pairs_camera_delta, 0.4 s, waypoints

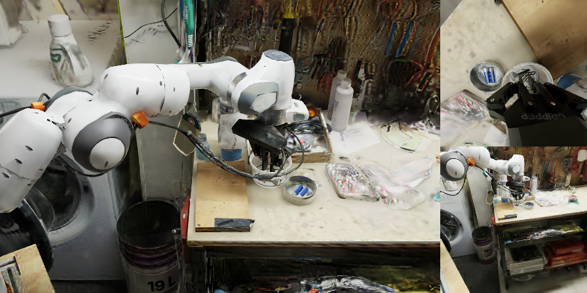R 135 60 1373, 0 80 59, -79 -37 50, 22. Camera 913, 0 -80 -60

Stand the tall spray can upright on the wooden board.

position x=-7 y=-61 z=-49 rotation rx=+4.4 ry=-1.2 rz=-3.1 grip=+12
